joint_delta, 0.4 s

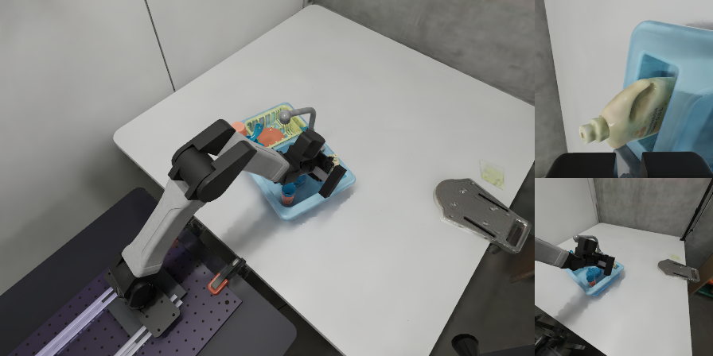R joints -9 139 84 18 -2 87, 604 -41 129, 80 -9 -59, -59 4 -80, 0. Camera 65 -321 897, 40 36 -84, 66 -75 0

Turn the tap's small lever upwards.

R501502507505482501500
